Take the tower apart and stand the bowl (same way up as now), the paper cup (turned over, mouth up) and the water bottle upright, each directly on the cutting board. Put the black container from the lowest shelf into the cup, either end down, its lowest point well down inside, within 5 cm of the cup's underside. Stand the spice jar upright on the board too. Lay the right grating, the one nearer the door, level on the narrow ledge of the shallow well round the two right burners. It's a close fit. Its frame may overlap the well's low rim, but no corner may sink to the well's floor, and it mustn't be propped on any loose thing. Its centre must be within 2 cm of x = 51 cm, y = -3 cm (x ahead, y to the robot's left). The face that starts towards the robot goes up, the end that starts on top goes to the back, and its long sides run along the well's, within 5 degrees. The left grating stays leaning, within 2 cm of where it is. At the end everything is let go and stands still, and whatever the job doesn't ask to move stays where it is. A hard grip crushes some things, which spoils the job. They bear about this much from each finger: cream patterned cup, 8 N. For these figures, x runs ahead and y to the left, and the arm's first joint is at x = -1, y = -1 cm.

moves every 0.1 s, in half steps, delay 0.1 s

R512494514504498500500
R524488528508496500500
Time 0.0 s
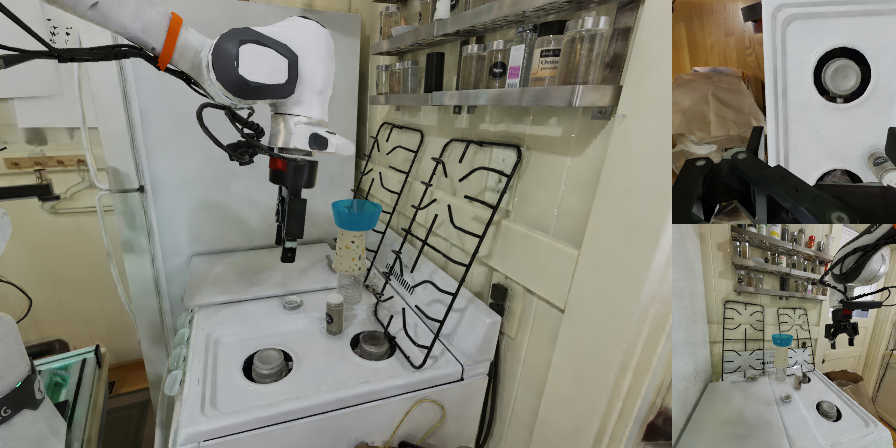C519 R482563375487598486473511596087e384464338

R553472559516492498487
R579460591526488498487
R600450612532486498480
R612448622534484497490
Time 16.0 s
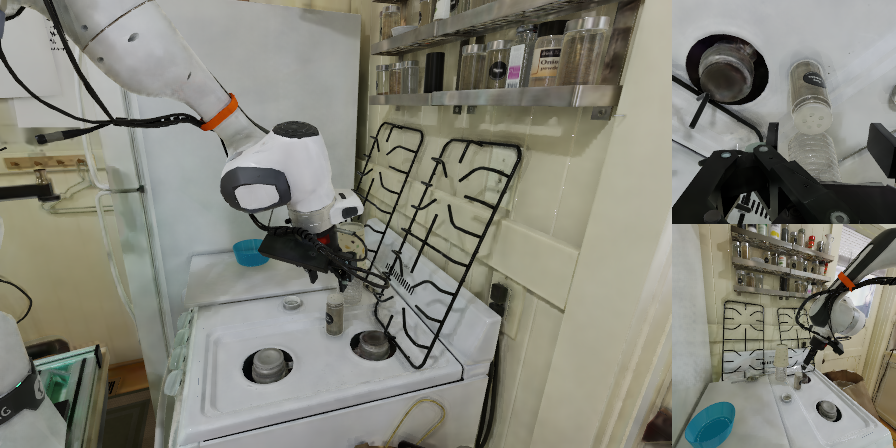C519 R501594408516594529412500547066e404468349

R502502504
hold
hold
R498498498
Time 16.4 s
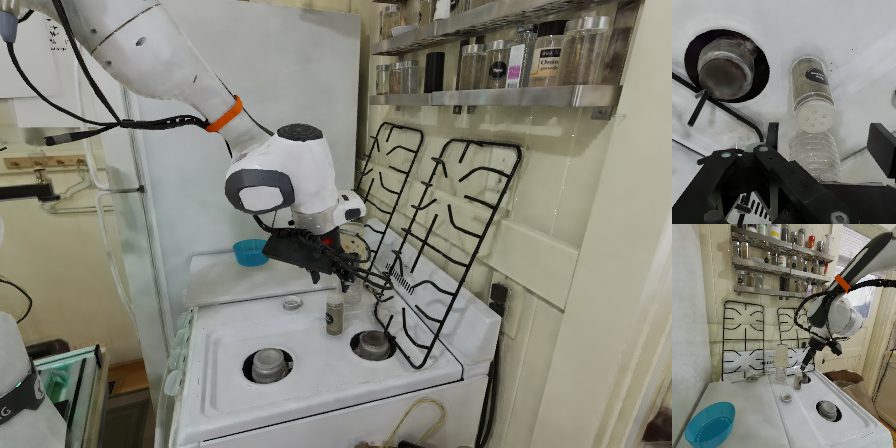C519 R502595409515594530411500546066e406468350

R498498498
R498498498
R498498498
R498498498
R498498498
R498498498
R498498498
R498498498
R498498498
R498498498
R498498498
R498498498
R498508502
R498518506
R502544514500502500500
R506568520498504498500
R514586524
R518594526
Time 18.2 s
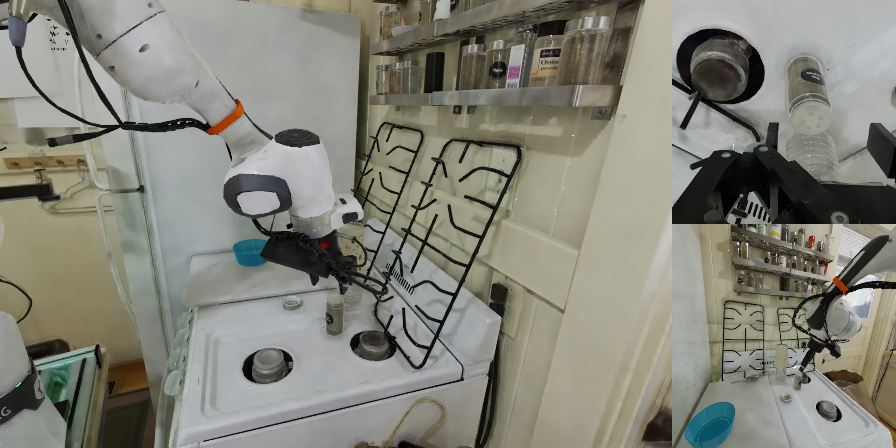C519 R501599411516594530412500548066e408469352

R520590528
R526582530
R528564528
R530550522
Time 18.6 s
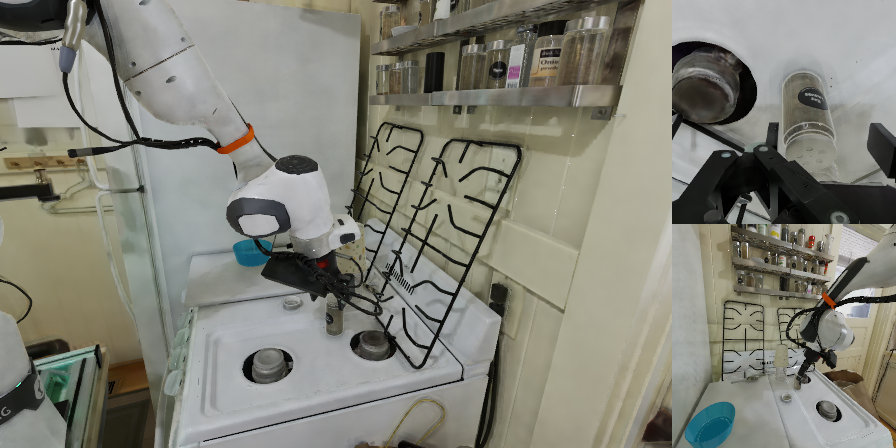C519 R501609413516594529413500549066e414473357

R526534516
R524522512
R522516510
R518512508
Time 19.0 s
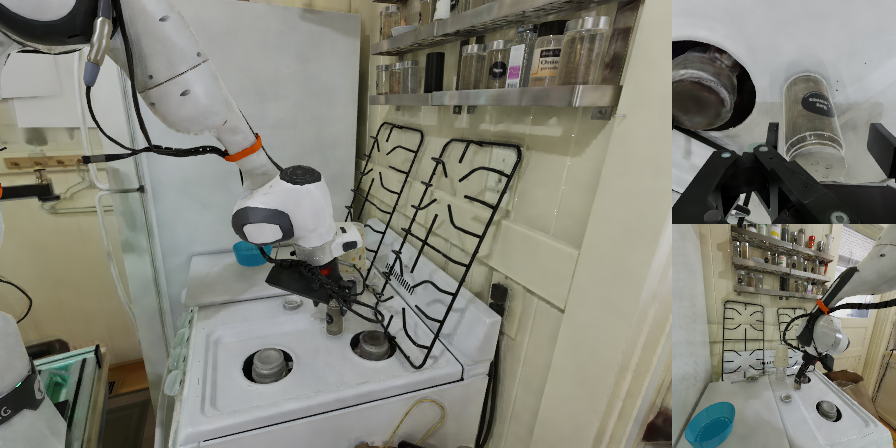C519 R502613415516595528413500548066e418475359

R518512508502500500460
R516514508502500500460
R514514506500500500460
R512512504500500500460
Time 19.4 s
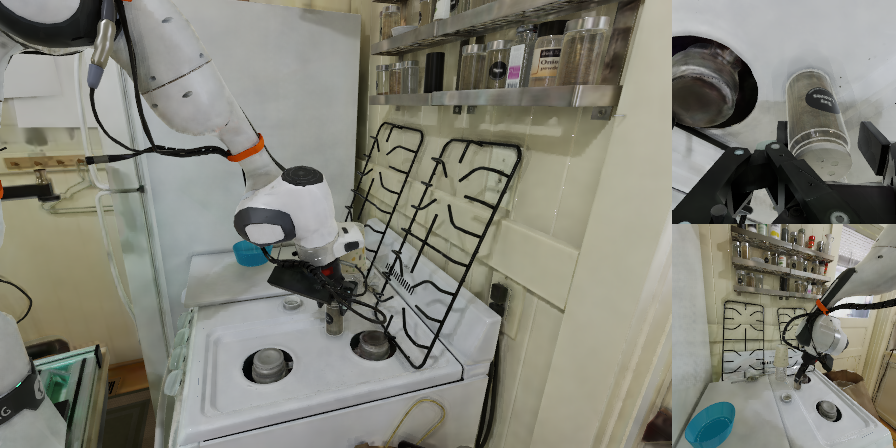C519 R503614415516594529413500549045e419476359

R506508504500500500460
R500508500500500500460
R496508498498500502460
R496508496498500502460
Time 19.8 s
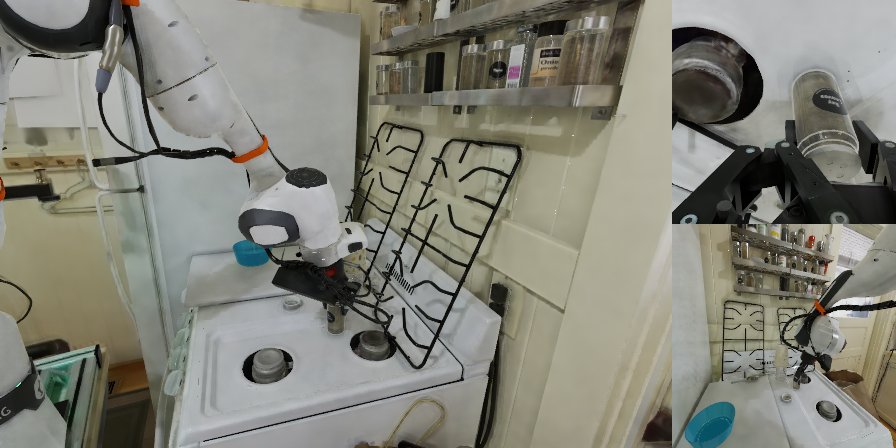C519 R505614416517594530413500549043e420476359

R494508496
R494508496
R494508496
R494508496
R494508496
R494506496
R494508496
R494506496
R494506496
R494506496
R494506496
R494506496
R492492490
R490478482
R482442468
R475408454
R455384459
R434370469
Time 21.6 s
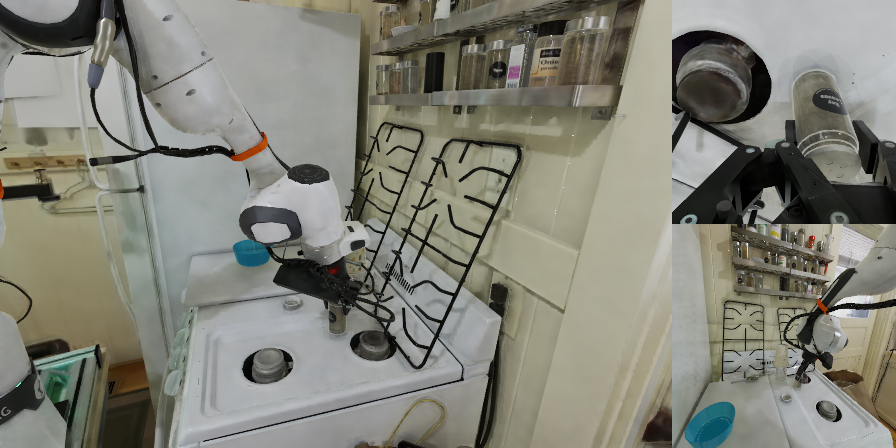C519 R506610413517594529412501548043e418475358

R394390512
R367416546
R365440586
R380456612
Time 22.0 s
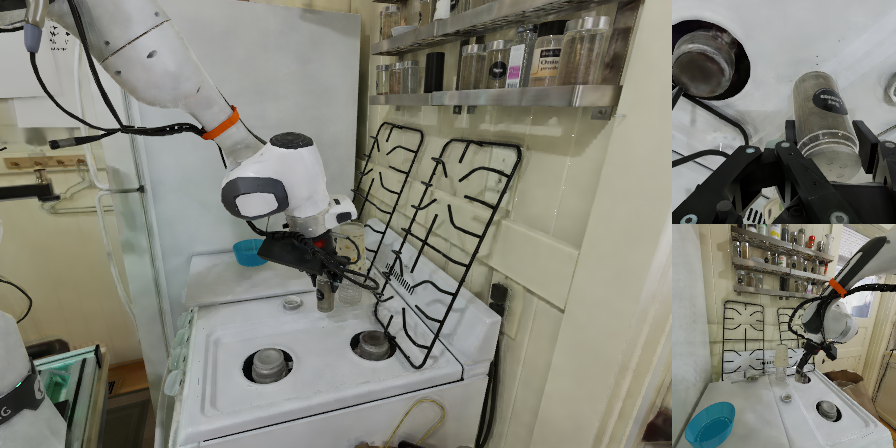C519 R496598417516594529412500548043e407469353

R414462629
R444466639
R470468648502508496490
R486474658502512498490
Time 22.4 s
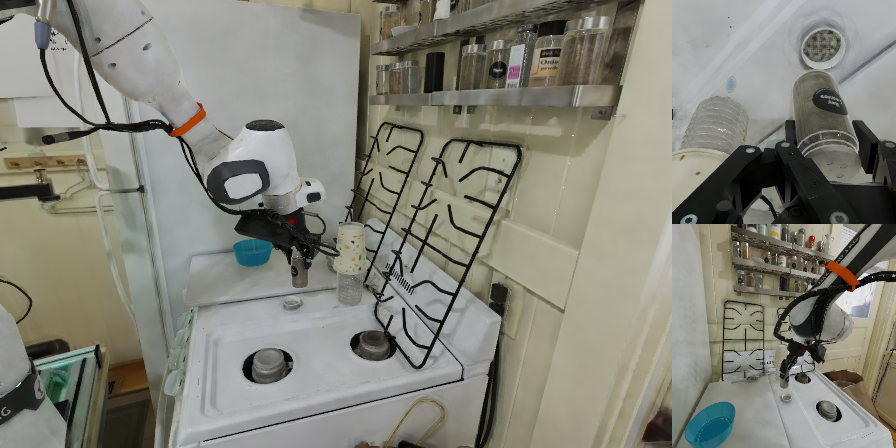C519 R481594440515595529412500547043e403469357

R495482666502516498490
R499486670500520500490
R503490672500524500490
R507490670498526500490
